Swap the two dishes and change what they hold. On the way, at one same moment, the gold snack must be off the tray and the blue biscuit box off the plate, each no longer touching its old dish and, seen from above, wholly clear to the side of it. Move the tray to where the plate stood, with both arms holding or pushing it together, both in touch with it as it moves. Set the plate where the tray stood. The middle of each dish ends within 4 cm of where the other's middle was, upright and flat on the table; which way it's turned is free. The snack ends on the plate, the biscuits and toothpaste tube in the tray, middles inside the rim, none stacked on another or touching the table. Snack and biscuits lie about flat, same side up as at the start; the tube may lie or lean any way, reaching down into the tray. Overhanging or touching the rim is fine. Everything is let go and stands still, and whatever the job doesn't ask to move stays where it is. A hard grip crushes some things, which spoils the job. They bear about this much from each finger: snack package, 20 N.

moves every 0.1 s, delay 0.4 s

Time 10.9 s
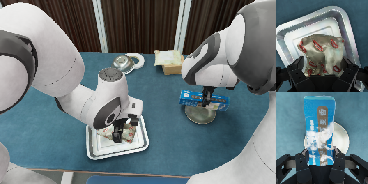C550 R564686395501600500479500402045e554545310 L476695361501600499485499401078e438542304

hold
L501503499
L501503500
L502503501
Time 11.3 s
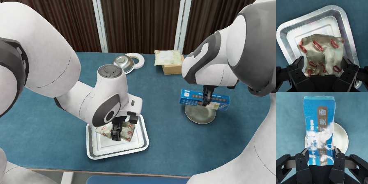C550 R564685395501600500479500402045e554545309 L475692362500600500485500401078e437541300

L502502501
L502502501
L502502501
L502502501
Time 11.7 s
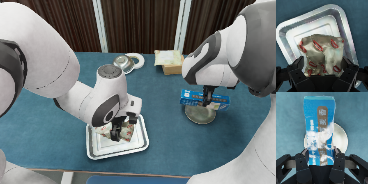C550 R564685395501600500479500402045e554544309 L475692361500600499485499401078e436541300

L502502501
L502502502
L502501502
L502500503
L502500503
L502500502
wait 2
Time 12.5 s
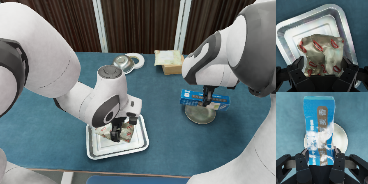C550 R564685395501600500479500402045e554544309 L475692361500600499485499401078e437541301

hold
R502500496500499501490 L496500500
R504500491500497501490 L493500500
R511500475500493501490 L482499500
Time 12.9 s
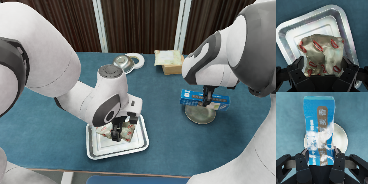C550 R564685395501600500479500402045e554544309 L476692361500600499485499401078e437541301

R516499460500490501490 L471499500
R523497443501487501490 L453499499
R528494432502484501490 L441498498
R530492425502483501490 L429495496
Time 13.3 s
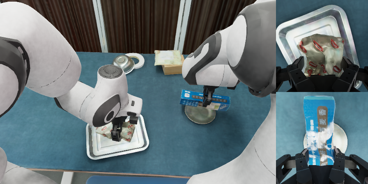C550 R565686393501600499481499402045e554544308 L475692362501600499485499401078e436541301

R531490422503482500490 L423493494
R529493427503482500490 L420492492
R528496432503481499490 L420492490
R520509450503486499490 L421492488
